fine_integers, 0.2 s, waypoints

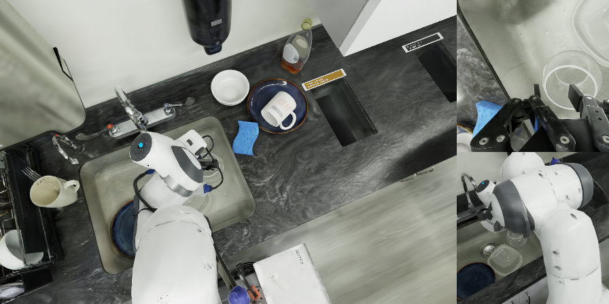R 571 -126 11, -7 -39 -92, 42 82 -38, 45. Camera 359 -116 884, 26 -10 -96, -36 -93 0
57061,-12619,1097,6762,29832,-6334,4517

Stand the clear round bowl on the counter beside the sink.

57875,-13705,-104,7106,29716,-7000,4540
